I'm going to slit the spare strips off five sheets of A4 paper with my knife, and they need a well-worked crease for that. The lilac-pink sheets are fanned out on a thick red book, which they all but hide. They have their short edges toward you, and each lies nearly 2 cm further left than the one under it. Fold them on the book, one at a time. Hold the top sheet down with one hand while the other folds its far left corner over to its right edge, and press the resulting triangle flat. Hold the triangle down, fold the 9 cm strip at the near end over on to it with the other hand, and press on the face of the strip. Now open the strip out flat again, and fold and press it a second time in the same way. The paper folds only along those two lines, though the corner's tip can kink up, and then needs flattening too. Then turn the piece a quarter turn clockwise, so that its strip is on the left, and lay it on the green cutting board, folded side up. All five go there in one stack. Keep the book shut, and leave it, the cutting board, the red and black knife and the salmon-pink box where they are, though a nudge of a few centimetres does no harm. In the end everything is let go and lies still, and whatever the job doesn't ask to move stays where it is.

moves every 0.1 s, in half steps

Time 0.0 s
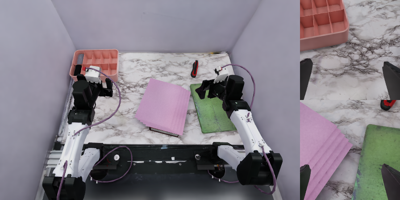C560 R571684380464542583593513533089 L440668376513520597599503486089

R473506487498500498492 L513508506494510497490
R446510476496502496492 L525516511490518497490
R428514465495502493494 L536524516487526494492
R420514460495504493491 L542522517485530492489
R432514464495510493491 L544512517487534492490
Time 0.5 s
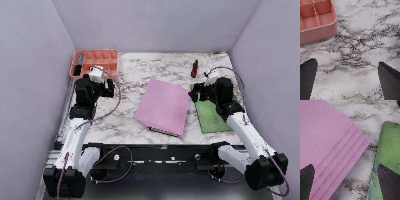C560 R558686375463545581592510537076 L444675378524529593597499476073

R439518467495514493494 L546500517491534491493
R439520467495514493491 L546494517491536491489
R439518467495516493492 L548496518493536491490
R439518469495516493494 L546496517493536491493
R439520471493516493491 L547500516491536493489
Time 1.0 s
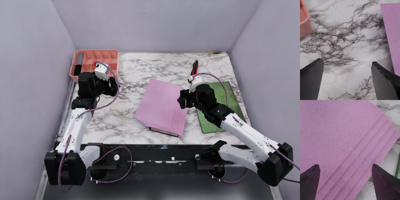C560 R542690367465551578592506538064 L452680381542536583590490459058

R437512472495518493491 L546498517491536491490
R436500476498518496494 L544496517493536491493
R430490480502516498492 L547500516491536491489
R428488479502516498492 L547502514491538491490
R430490480502516498494 L547502514491538491493
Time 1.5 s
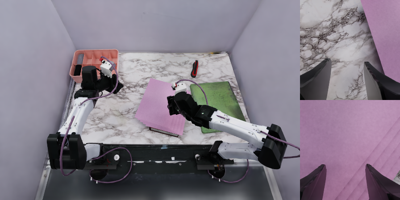C560 R528695359470557576593501536049 L459684384558541570581480445040

R428490476500516498491 L549502512491538491489
R429492474500516498491 L551504512489538491490
R429492474500514498494 L549502510489538491493
R453492484502514500500 L559508511487544488489
R482490496502512502500 L563514511483548488489
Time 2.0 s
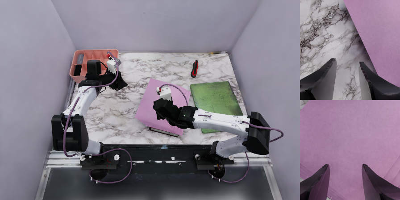C560 R514697353474560576594498534040 L466688389572544554568471433024

R502484504504512502500 L565516510482550486483
R503480506506510503500 L560514505484546486490
R501478506506508503500 L553508498486542486493
R497478506506506503500 L537496490491532489500
R496482504504504502500 L533492492493528489489
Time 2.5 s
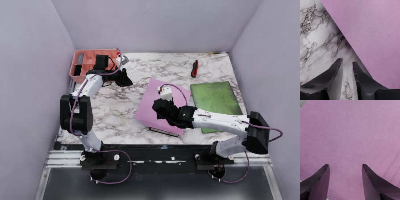C560 R514697354477559577595498530040 L474693392582545534553461424011

R496488502 L529494489493524491489
L531494494493524491495
L529498495491522491500
L527498493491522489500
L525498493491520489500
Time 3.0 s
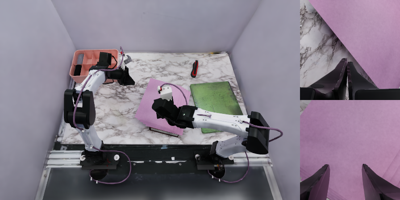C560 R514695354477558578596499529040 L477695393586545524544457421000

L525496493491520489500
L523492491493516491500
L517486490497514492500
L514484487497510492500
L511484491499510492500
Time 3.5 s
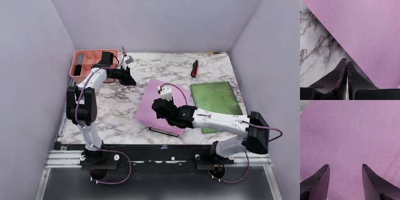C560 R514695354478558578596498529040 L479696393587545519540455421000

L511482493499508492500
L511482493499508492500
L511486493499506492500
L507494493499506494500
L505500495
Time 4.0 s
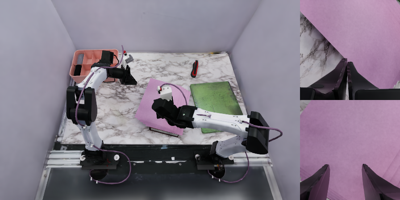C560 R514695354478558578596498529040 L480694392590541516536453419000

hold
hold
hold
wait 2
R502530496505500513500 L500508502488494501500
R505558493509500523500 L502516502476492499500
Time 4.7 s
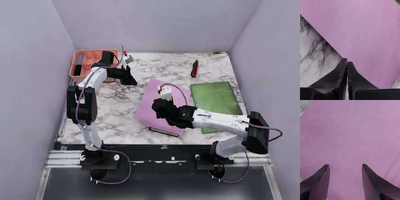C560 R514697354477557578596500529040 L481694392590541515535452420000

R507576491511500527500 L502522502470490499500
R503564494508500519500 L502532500458486497500
R485530504506502515500 L502536496450484496500
R479504508504502515500 L504536496444482493500
R489508505503502506500 L504536496440480493500
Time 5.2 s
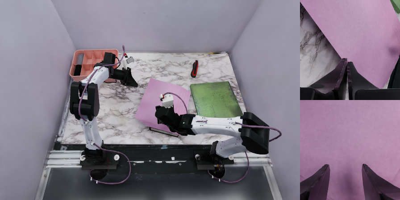C560 R515708353474555579596504529040 L481701392590542511539434436000

R498508502 L504536496438480493500
R500504500 L504534496438480493500
R502506500 L504532496441480491500
R504506500 L502532496441480491500
R506508501 L502528496443480491500
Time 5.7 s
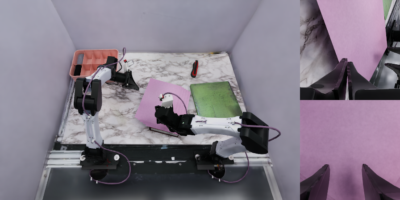C560 R514707353472553580595505529040 L483708391591542506541416465000

R508508501 L502526498449482492500
R508508499 L500520500456484495500
R506504501 L498508504470488495500
L497506506474488495500
L497508506474488495500
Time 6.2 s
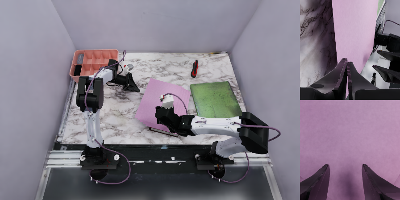C560 R515709353473553580596505529040 L484712390591541503541410487000

L497514506470488495500
L495518505470488497500
L495514505476490497500
L493504505486492498500
L493496507492494497500
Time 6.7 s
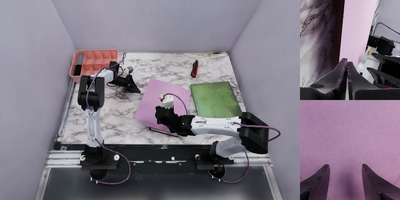C560 R515709353473553580596505529040 L485714390591540501540409500000

L493496507496496498500
L493496507
L491498505496496498500
L492500503496496500500
L494502501
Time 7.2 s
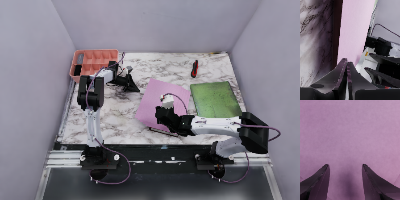C560 R515709353473553580596505529040 L484713391592539502539408502000

hold
L500504498
L502504498
L502504498
L500504498
L500504498
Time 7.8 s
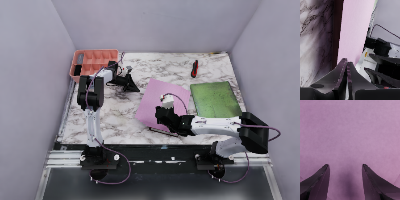C560 R515709353473553580596505529040 L484713391592539502539408503000

L500504496
L500504496
L500504496
L500502496
L500502496
L500502496
L500502496
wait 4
R498514500496500496500 L502528500
R498530500495500491500 L502556500
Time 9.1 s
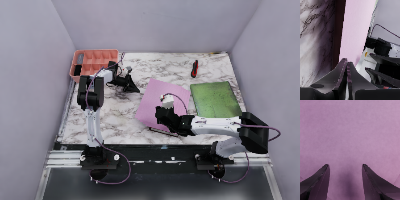C560 R515709353473553580596505529040 L484714391592539502539408503000

R498536500493500487500 L506572499
R498540502493500487500 L508576501
R496530502495500491500 L535552496
R496520502497500494500 L559526491
R509534489489496487500 L555506494506500501500
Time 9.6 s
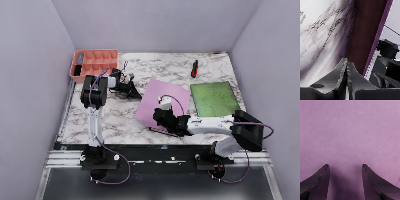C560 R515715353477557579596499529040 L488727387592539500539408506000

R523554478482494478500 L538492504508498501500
R523552478484494480500 L512482521510494501500
R518544482486494482500 L495478526510492501500
R516534484489496487500 L493476521508494503500
R516534486489496487500 L492464519508494503500
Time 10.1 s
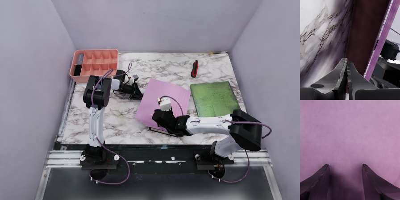C560 R516717352478560577596497529040 L492728386592538499538408506000

R514534484489496487500 L492454519508494503500
R516534486489496487500 L492440519508494503500
R516532486489496487500 L492428519510494503500
R516530488489496489500 L500418516510496503500
R516530486489496489500 L509412513510496503500
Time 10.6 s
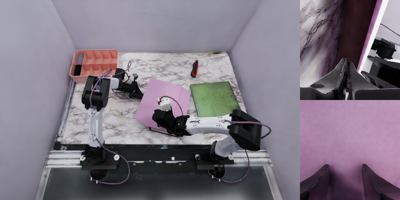C560 R516717352479560577596496529040 L492723386592538499538408506000

R514528486491496489500 L520412502510496503500
R514528486491496489500 L529412493510496503500
R514528486491496489500 L539420480510496503500
R516528488491498489500 L544434467508496503500
R516528486491496489500 L544456465508496503500
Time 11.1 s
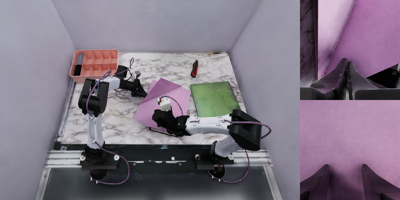C560 R516717352479560577596496529040 L498712381592539499539408506000

R514528486491496489500 L544470469508494503500
R514528486491496489500 L545482477510494503500
R516528488491498489500 L546488483512492501500
R516528488491498489500 L554484502514488516500
R516528488491498489500 L562480519515482528500
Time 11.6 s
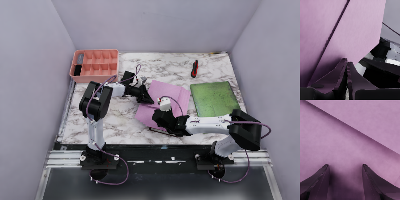C560 R516717352479560577595496529040 L505714372591541497541409509000

R516528486491496489500 L566472536517478540500
R516526488491496489500 L567464546519474546500
R516526488491496489500 L563464548516472550500
R514526486491496489500 L557472543514468554500
R514526486491496489500 L532498536505474543500
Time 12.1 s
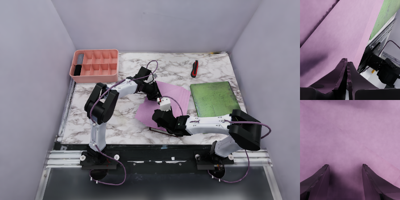C560 R516717352479560577595496529040 L521712375576564507564423506000

R514526486491496489500 L509524529498478534500
R516526488491498489500 L489548525493482525500
R516528488491498489500 L483558524491484521500
R516526488491496489500 L482548520494488519500
R516526486491496489500 L480536518498490518500
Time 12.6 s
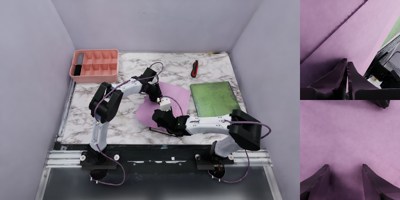C560 R516717352479560577595496529040 L522718375568573506572431513000

R514526486491496489500 L476540513498490520500
R514528486491496489500 L476540513498492518500
R514526486491496489500 L473546511497492522500
R516526488491498489500 L469552508495490524500
R516528488491498489500 L467558506495490526500
R516526488491498489500 L463562504495490528500
R516526486491496489500 L461568504493490529500
R516526486491496489500 L460572501492490531500
R516528488491496489500 L456576501492490533500
R516526486491496489500 L458576501492490531500
R514526486491496489500 L457574503492490531500
R514526486491496489500 L457574503492490531500
R516528486491498489500 L458574501492490531500
R516528488491498489500 L458574501492490531500
R516526488491498489500 L458574501492490531500
R516526488491496489500 L458574501492490531500
R516528488491496489500 L458574501492490531500
R507510493495498493500 L470554502495492524500
R500494498500500500500 L480534502496496516500
R500462498 L490516501499498508500
R500434498 L498496500500500502500
R512416520500488500500 L498484502
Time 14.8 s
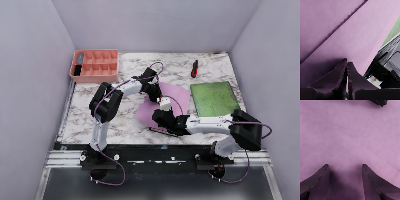C560 R517716351480563575595494531040 L522718375568573506572431513000

R517402544501476506500 L496472502
R513400558505470513500 L496466502
R512404570510462515500 L498450504
R504414569513450514500 L499434506
R493426556513454512500 L503432510506498499500
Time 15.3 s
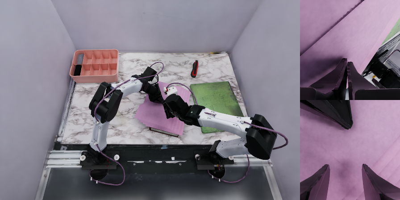C560 R525708359472566569591495542040 L521718373566575503574434516000

R489434557518454514500 L475438507509502491500
R485436557522452517500 L446446500512504483500
R485436563524452519500 L424450495513506477500
R494440570528452519495 L410456494515508476500
R494444570528450519495 L416458496519510472500
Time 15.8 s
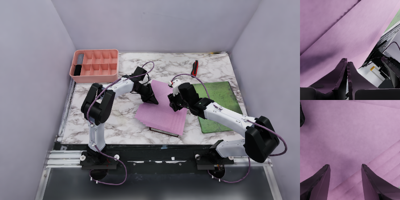C560 R532706370456566561579497561038 L509715371571571501569430518000

R490450565530450518500 L426462493521514472500
R492456568528450517500 L425462489522516470500
R490456569530448516500 L425462489522516470500
R492450572532450516500 L425464487522516470500
R491440577536450518495 L422470481520516470500
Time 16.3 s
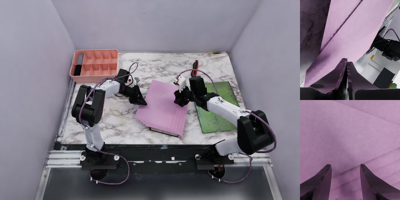C560 R538711378441565549564501577035 L493714369580559501559420513000

R490428585540448519495 L421474473517516472500
R492426586540450519500 L423480467515516474500
R486446567532460516500 L426490459515516474500
R479466542523470511500 L429498453515518474500
R475482523515480508500 L433508450511518473500
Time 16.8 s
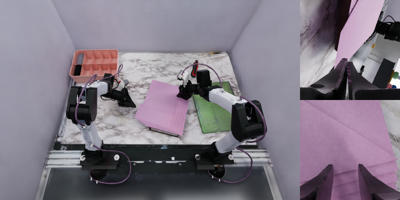C560 R541711387430559540550500587031 L477714365588548500548412505000

R475490523509486505500 L458528461509514479500
R479492528507490505500 L484548468504512486500
R478492530509490505500 L505552476503508490500
R478486530509492507500 L514550487505506493500
R481486528509492505500 L512532499507504495500
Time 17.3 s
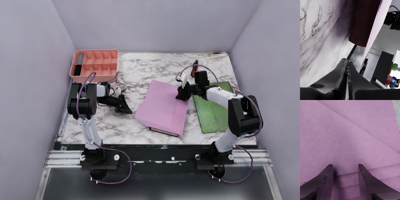C560 R540716387429561536547503588031 L474724359590543496543410503000

R483492526507494505500 L509514505507502495500
R488502517504496502500 L505500507507502495500
R493510507500496498500 L504494504
R498518504498498498500 L504494500
R500522500496498496500 L504494500
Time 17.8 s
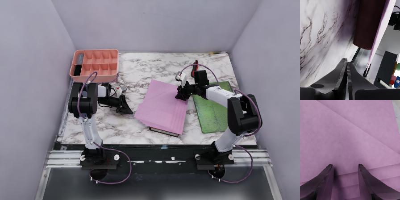C560 R539716387428560535547504588031 L474725360591542497542409500000

R500528496495498495500 L504496500
R503532494493500495500 L502496500
R505536491489500493500
R506542487487500492500
R506544487487500492500
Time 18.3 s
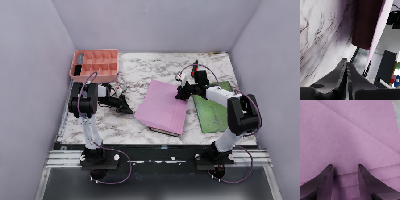C560 R539716387428560535546504588031 L474725360591541497541409499000

R506544487487500492500
R506542487487500492500
R506542487487500490500
R506542487487500490500
R506542487487500490500
R508542487487502490500
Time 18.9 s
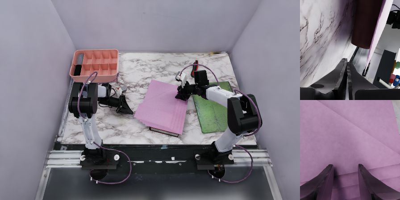C560 R539716388428560535546504589031 L475725360591540496541409500000

R506542487487502490500
R506542487487502490500
R508542487487502490500
R508542487487502490500
R508542487487502490500
R506542487487502490500 L525504493500498500500
R506542487487502490500 L548508485500496500500
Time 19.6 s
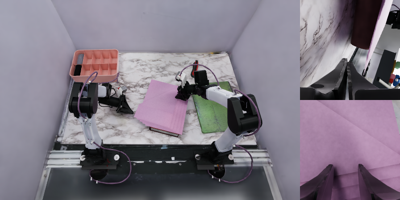C560 R539716388428560535546504589031 L476725359591541496541409500000

R506542487487502490500 L544506483
R508542487487502490500 L529492493
R508542487487502490500 L506478517508492501500
R508542487487502490500 L496474520510492501500
R506542487487502490500 L495468511508494501500
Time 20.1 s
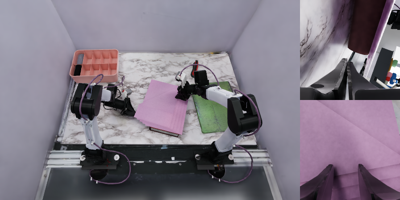C560 R539716388428560535546504589031 L482726356591540494540409502000

R506544487487502490500 L493460509508494501500
R508542487487502490500 L493450509506494501500
R508542487487502490500 L493442509506494501500
R506542487487502490500 L498434516504496502500
R506542487487502490500 L505428523
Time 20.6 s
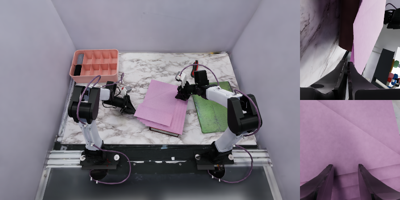C560 R539716388428560535546504589031 L482720357591540495540408501000

R508542487487502490500 L514426536502494502500
R508542487487502490500 L521428541502494504500
R508542487487502490500 L529438548502494504500
R506542485487502490500 L532448554501492506500
R508542485487502490500 L531466560501490508500
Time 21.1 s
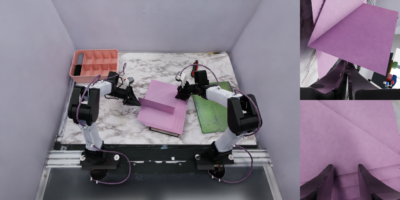C560 R539716388428560535546504589031 L487708366592540496540408500000

R508542487487502490500 L531486564499490510500
R508542485487502490500 L535510564499490510500
R508542487487502490500 L541528563499490510500
R508542487487502490500 L557530543501488522500
R508542487487502490500 L573522531506488533500
